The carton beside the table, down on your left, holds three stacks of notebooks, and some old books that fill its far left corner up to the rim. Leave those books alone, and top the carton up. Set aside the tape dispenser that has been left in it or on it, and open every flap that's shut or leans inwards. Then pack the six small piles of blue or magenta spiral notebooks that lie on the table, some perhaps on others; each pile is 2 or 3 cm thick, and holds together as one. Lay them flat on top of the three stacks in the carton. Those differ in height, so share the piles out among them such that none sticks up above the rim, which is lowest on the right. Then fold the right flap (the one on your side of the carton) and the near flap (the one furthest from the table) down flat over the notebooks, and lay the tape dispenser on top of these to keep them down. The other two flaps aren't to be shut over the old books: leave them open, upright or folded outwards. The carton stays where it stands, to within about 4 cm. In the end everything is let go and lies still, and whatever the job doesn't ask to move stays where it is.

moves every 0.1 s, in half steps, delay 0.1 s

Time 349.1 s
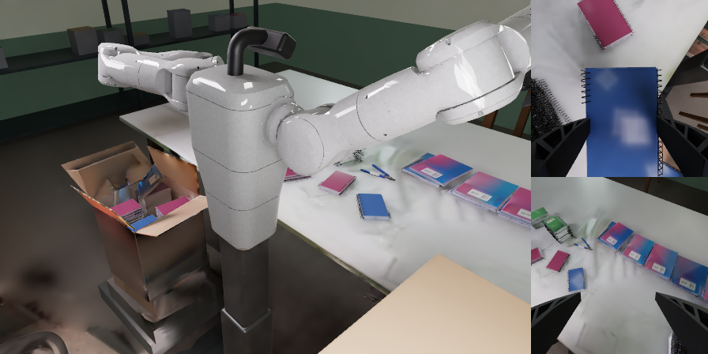C531 R638584472516581557596500472089e569539385 L465662582526596493485497401080e394577534

L293544497498416507490e458476377
L299536477500422508490e471476380
L312528463500430510490e484476391
L341520454500440510490e492480409
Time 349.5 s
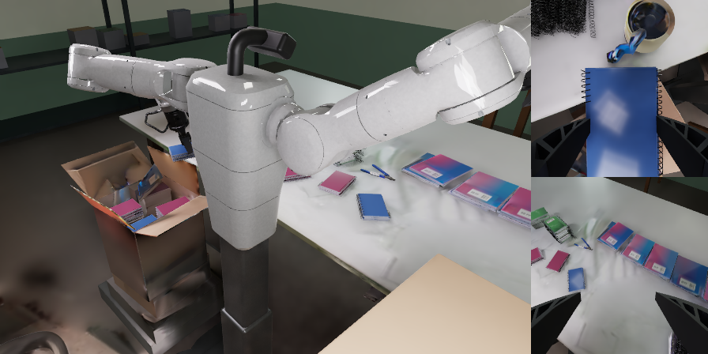C531 R638584472516581557596500472089e569539385 L430670582523597506536497407080e386573512

L378514458500456508490e498484431
L426508469499474504490e500490459
L468504487499488502490e501496485
L491502496
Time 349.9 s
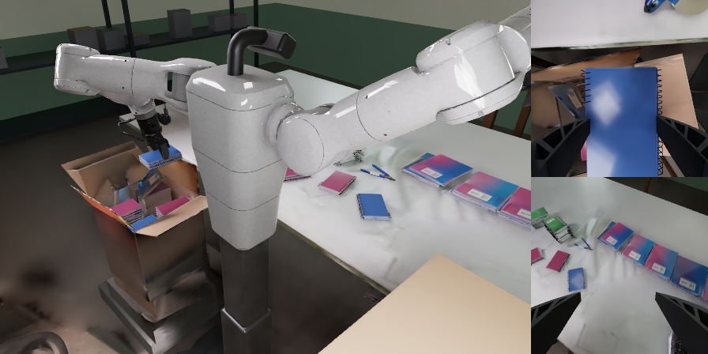C531 R638584472516581557596500472089e569539385 L405672575515598512565500424080e385570497

L496502499
hold
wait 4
L498510500e498508500
L493540504502498500490e497532503
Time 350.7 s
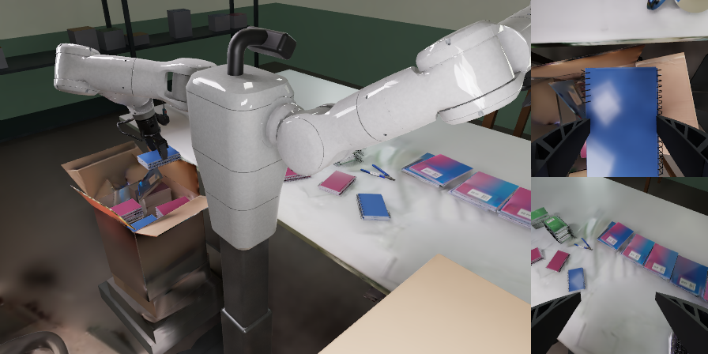C531 R638584472516581557596500472089e569539385 L404673574515598512565500424080e385570497

L489578507501496498490e496564507
L496608507501494496490e497588515
L509624510e503600522
L523628511500502498490e511600528
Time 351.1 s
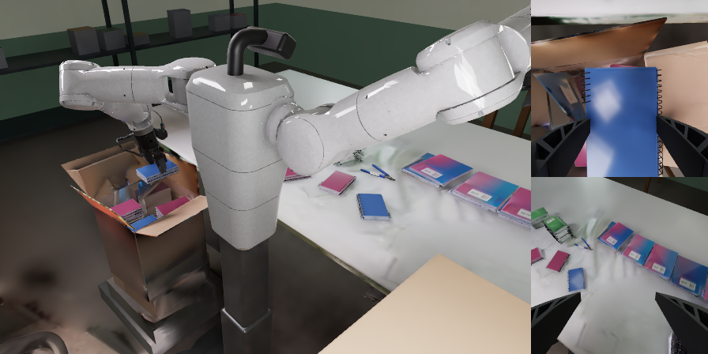C531 R638584472516581557596500472089e569539385 L401690574514598513568500426080e384583499

L534614512500506498490e516590533
L536588514501506498490e518570531
L526554514502504500490e513544521
L514522509e507520511
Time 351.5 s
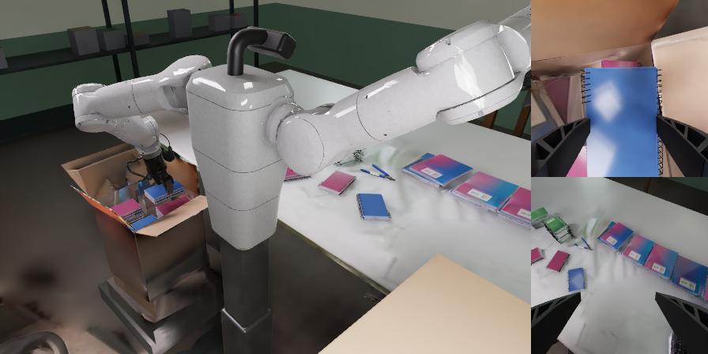C531 R638584472516581557596500472089e569539385 L405711575515598512566500425080e387598504

L508504506
hold
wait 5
L503510503
L506522507
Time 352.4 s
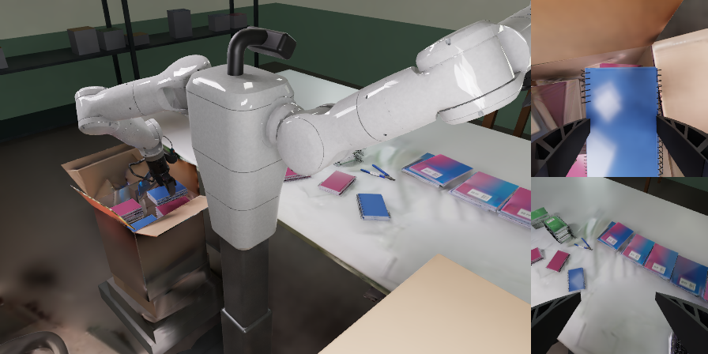C531 R638584472516581557596500472089e569539385 L407713576515598513565500424080e387601505

L509526510
L509520510
L509520510
L509524510
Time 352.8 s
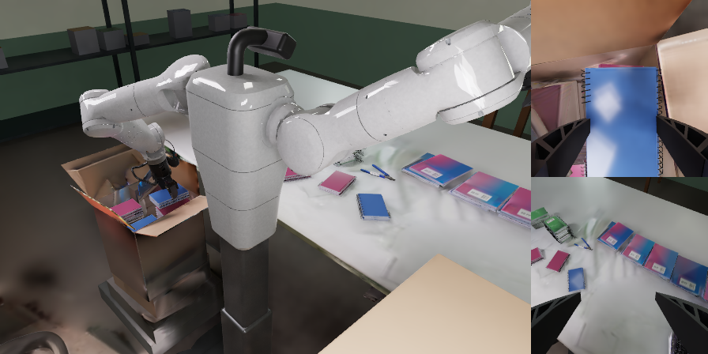C531 R638584472516581557596500472089e569539385 L408718578514598512565500424080e389604508

L509526510
L508520508
L508520508
L508524508
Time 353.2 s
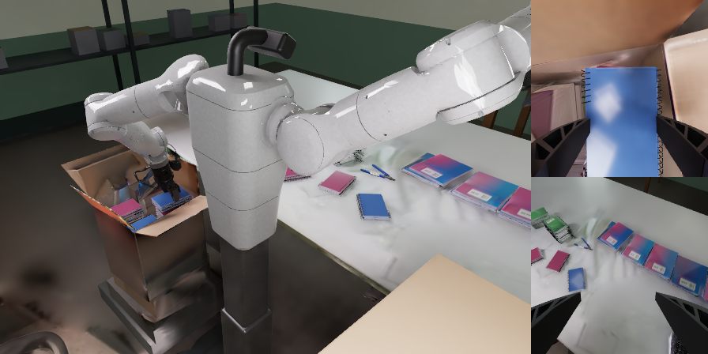C531 R638584472516581557596500472089e569539385 L409723579514598512565500424080e390607510

L509524510
L506520507
L503520505
L500516502
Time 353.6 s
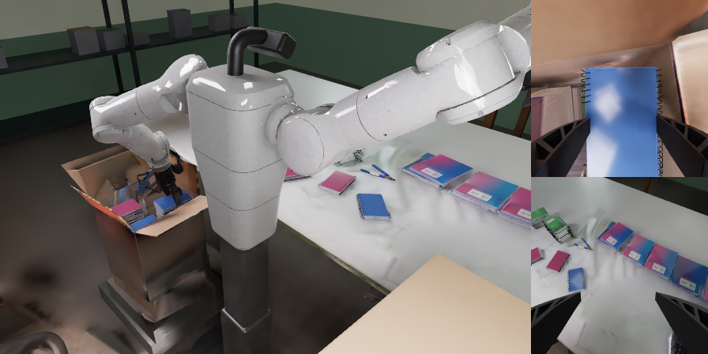C531 R638584472516581557596500472089e569539385 L410727580515598512565500424080e392610512

L502510501
L502504501500500500514
L500502502500500500510
L500500502500500500508
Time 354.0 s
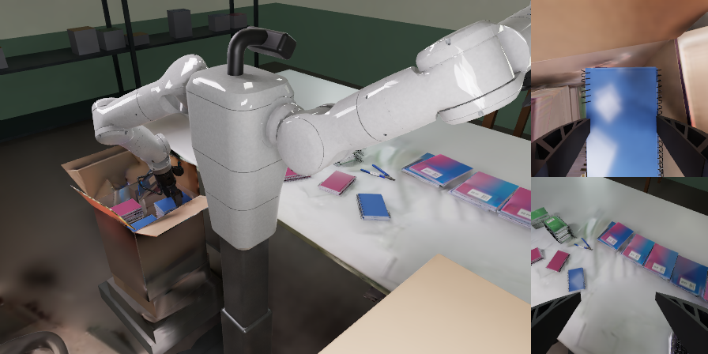C531 R638584472516581557596500472089e569539385 L410729581515598512565500424084e393611513

hold
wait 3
L497470497
L494442493
L487420482
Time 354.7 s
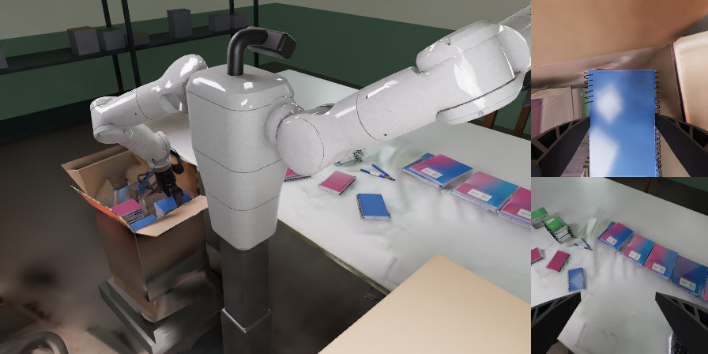C531 R638584472516581557596500472089e569539385 L410727581514598512565500424088e392610513

L484410469
L505404478498504500500
L528402495
L546398509500506500500
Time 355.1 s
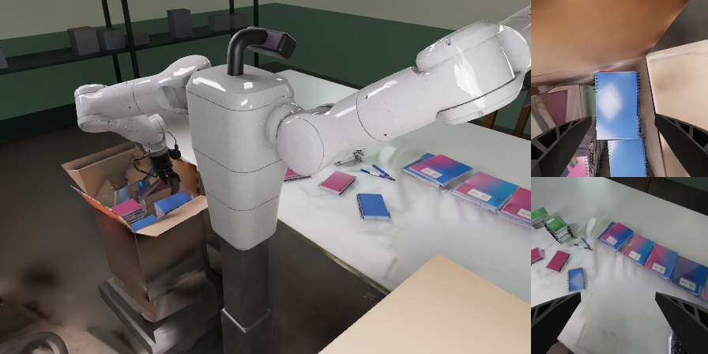C531 R638584472516581557596500472089e569539385 L411707578515598512564500423088e387598506

L546400509502506500500
L546400509502506500500
L546398509500506500500
L546398511500506500500e495450512
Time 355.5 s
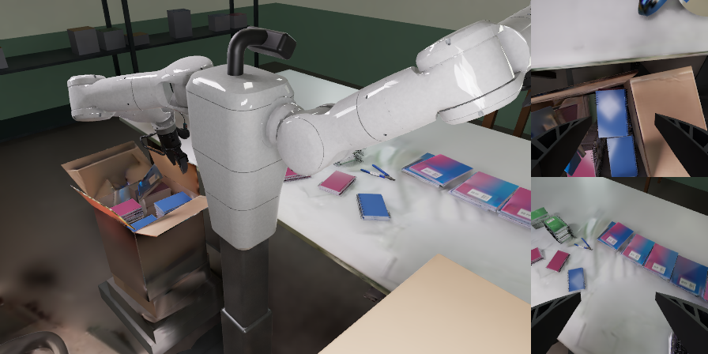C531 R638584472516581557596500472089e569539385 L420689580515598511561500421088e385591504

L546398513502508500500e497448515
L544400510500508502500
L546398511500506502500
L529438509
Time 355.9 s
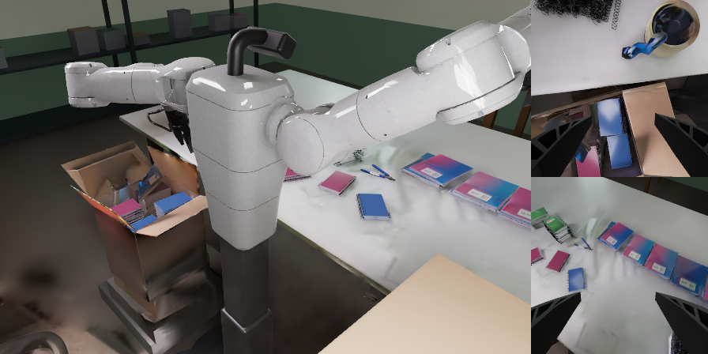C531 R638584472516581557596500472089e569539385 L430665582516598510558499419088e385582507

L509482504e501482506
Le500486502
hold
hold
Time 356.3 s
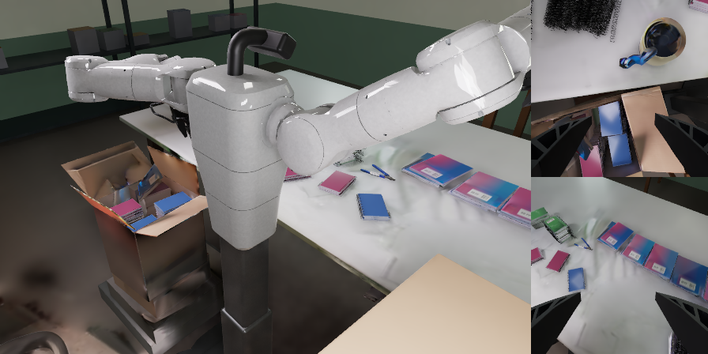C531 R638584472516581557596500472089e569539385 L432661583515598511557500418088e385579509

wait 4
L511502502500502498500e501500506
L535508508501506494500e503504522
L567516514500512490500e508508541
L601522517499516488500e514514565
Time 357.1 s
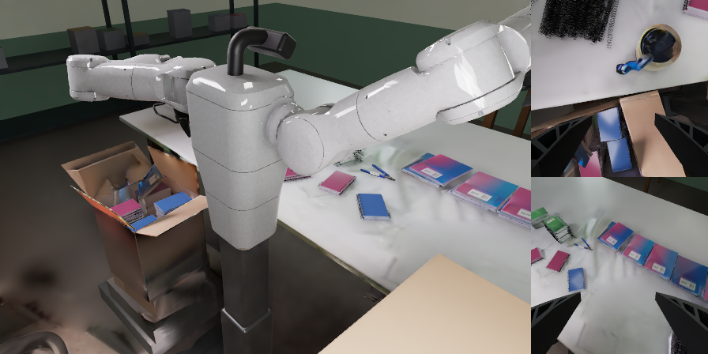C531 R638584472516581557596500472089e569539385 L438661584519598511554499416088e386579512

L630524518500518484500e522516581
L653524512500522482500e533516593
L664526505500522482500e545514602
L672524495498520484500e557510608
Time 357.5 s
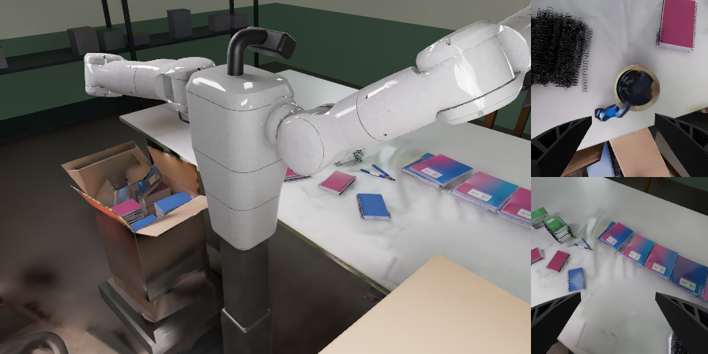C531 R638584472516581557596500472089e569539385 L465666587532595508543493410088e391582528

L667522484497518488500e572504608
L661520477498516492500e583496605
L645522471500514498500e592490597
L623524466501512504500e597484585
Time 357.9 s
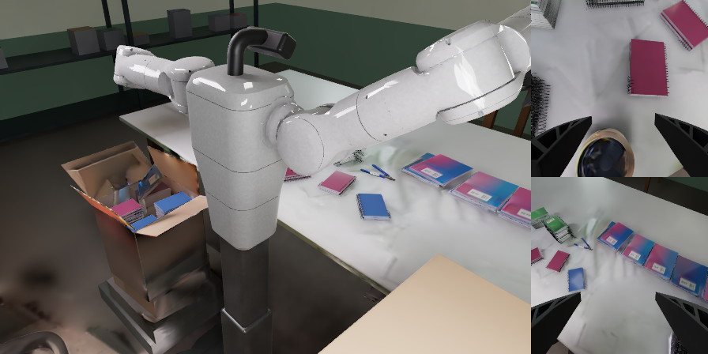C531 R638584472516581557596500472089e569539385 L495670585540592503533489406088e403582547

L602530461502508508500e600482572
L582522474505506511500e599472560
L564514484507504513500e594470547
L545516489510502514500e583472535
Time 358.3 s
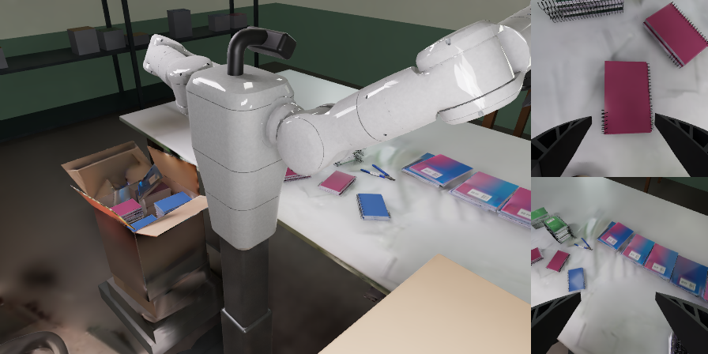C531 R638584472516581557596500472089e569539385 L518676578535594503529492405088e424578563

L527516491510502514500e570476524
L517510496507500511500e551482514
L508506500504500507500e531488507
L503502503e513494503
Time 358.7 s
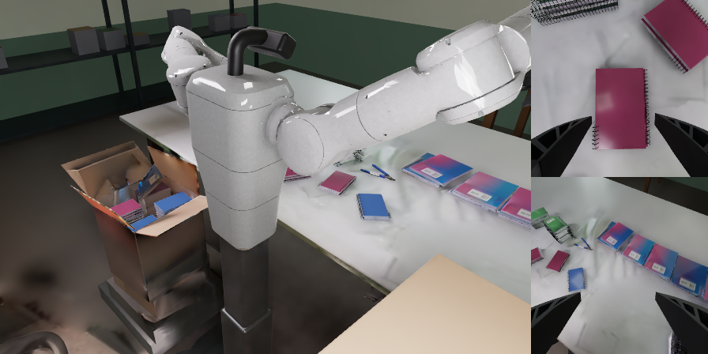C531 R638584472516581557596500472089e569539385 L523678576527596507529498404088e437574567

L499500504
L499500504
L499500504
hold
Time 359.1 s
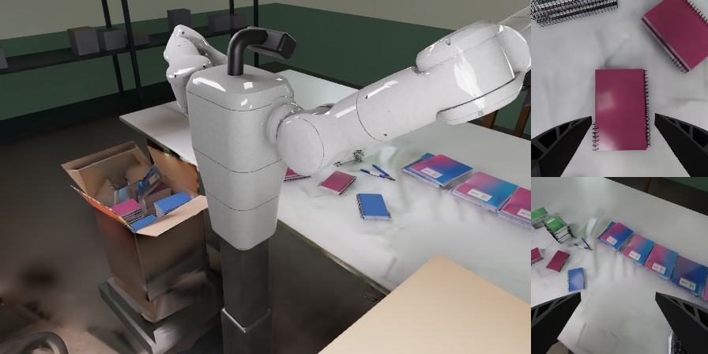C531 R638584472516581557596500472089e569539385 L523678576526596507529499404088e438573568

hold
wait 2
L504512501
L507524502
L508530498
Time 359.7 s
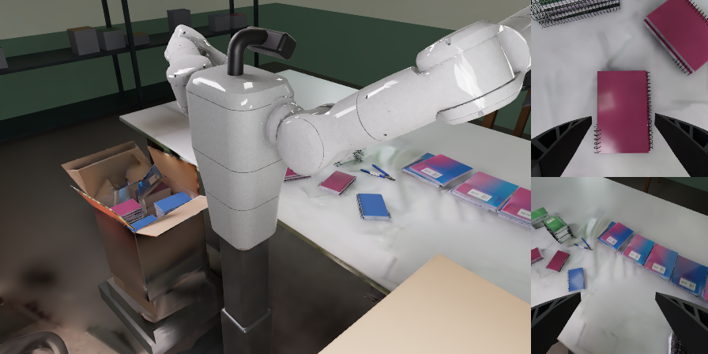C531 R638584472516581557596500472089e569539385 L524679577526596508530500404088e440574568

L506532499
L506530499
L504530499
L504530499
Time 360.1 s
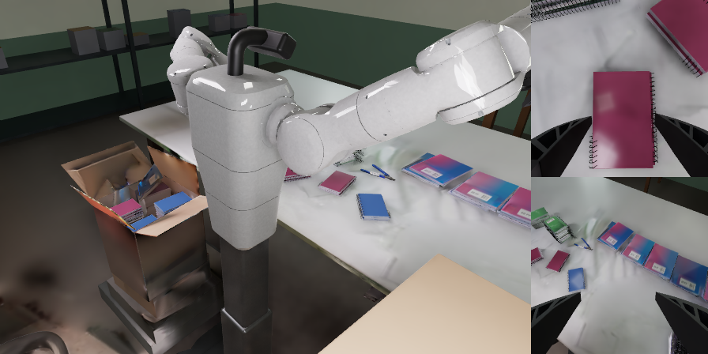C531 R638584472516581557596500472089e569539385 L526685577526596508530500405088e444575569

L501530498
L500524498
L497518497
L500510498500500500460
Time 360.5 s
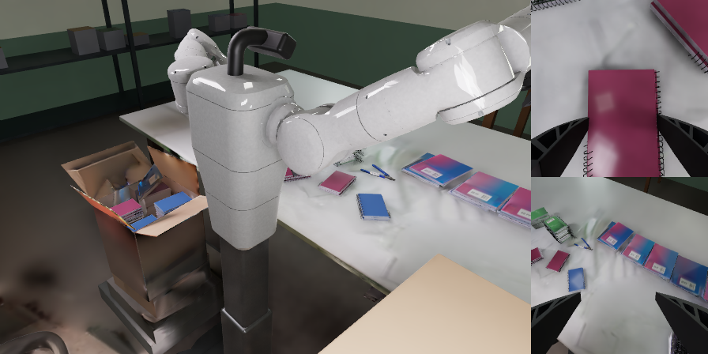C531 R638584472516581557596500472089e569539385 L526690577526596508530500404088e447577570

L500504498500500500460
L500502498500500500460
L500502498500500500460
L500502498500500500460
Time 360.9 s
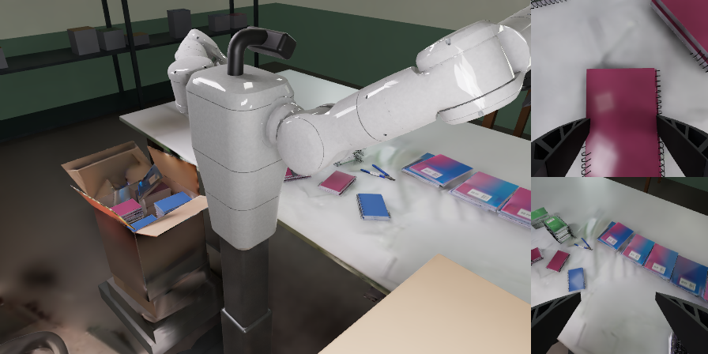C531 R638584472516581557596500472089e569539385 L526690577526596508530500404082e447577570

L500476498
L500448500
L501434504
L500436508501496496490
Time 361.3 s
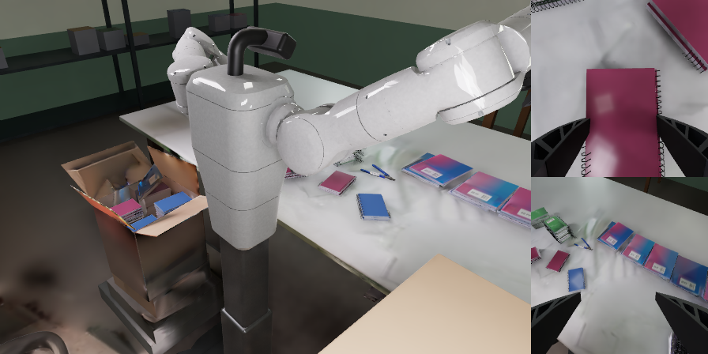C531 R638584472516581557596500472089e569539385 L525685576525597507529500404082e444575569

L490440509501492496490
L484440510501488498490
L492460508501492498490
L505482503
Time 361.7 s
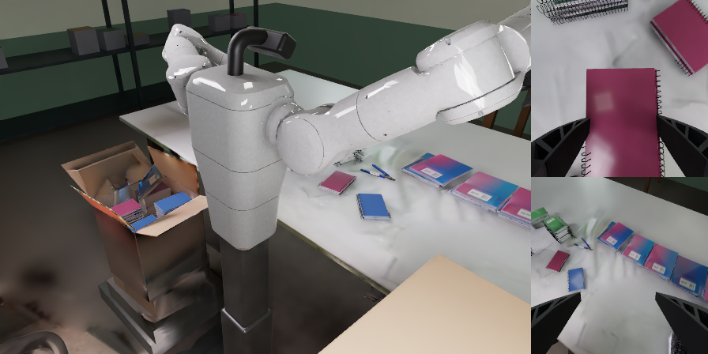C531 R638584472516581557596500472089e569539385 L522675578525596509535500406082e437573567

L504494499
L504496499
L502496501
L502496501
L502496501
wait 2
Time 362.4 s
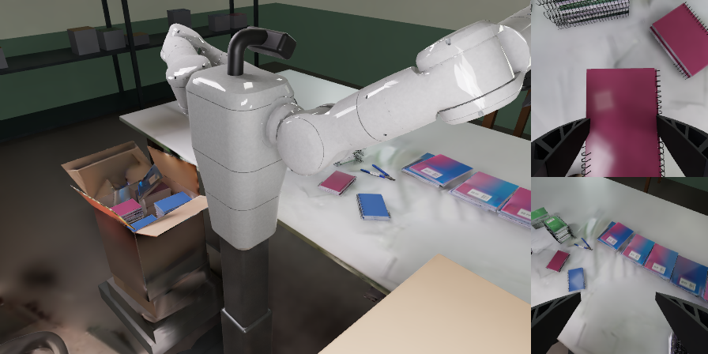C531 R638584472516581557596500472089e569539385 L523673578525596510535500406082e436572567

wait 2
L500500502500500498490e496502499
L498496511498498492490e480508495
L495494522497494486490e462514489
L486490536497490480490e444522481
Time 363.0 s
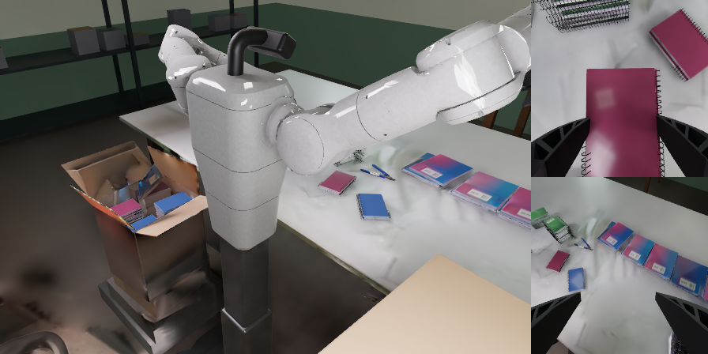C531 R638584472516581557596500472089e569539385 L523672579529595509535498406082e433573566

L475486549498488476490e429528470
L459482559500486473490e416532459
L440480568502484473490e409534446
L419480571504484474490e405534432
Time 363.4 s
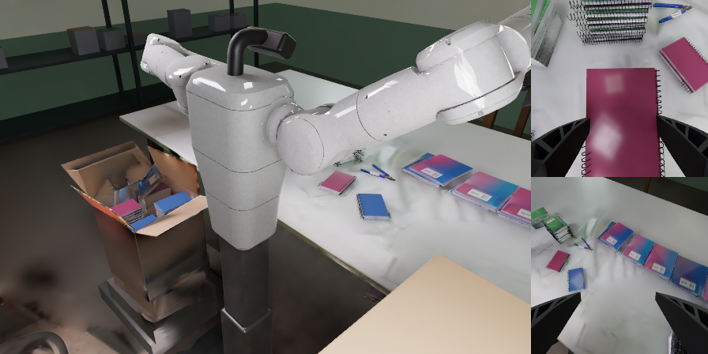C531 R638584472516581557596500472089e569539385 L518668589546588511540491409082e418579559

L392482572507484478490e404530418
L365486564510484483490e406528403
L351484555511484487490e414524391
L333486541513484493490e424518383
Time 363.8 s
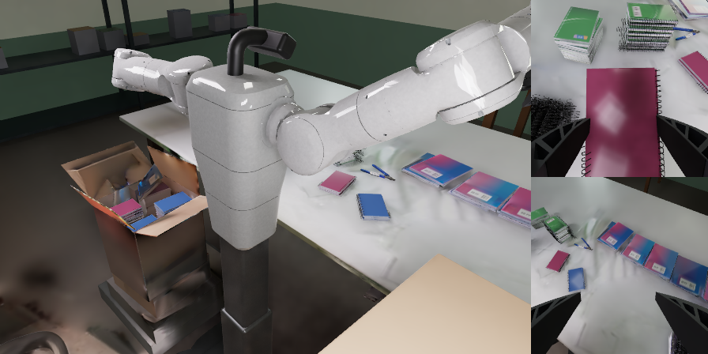C531 R638584472516581557596500472089e569539385 L497664602557579521546490412082e400584542

L317496520512486499490e435512376
L308502499510488506490e449506375
L308504481505488513490e462500378
L316506464504488516490e474496383
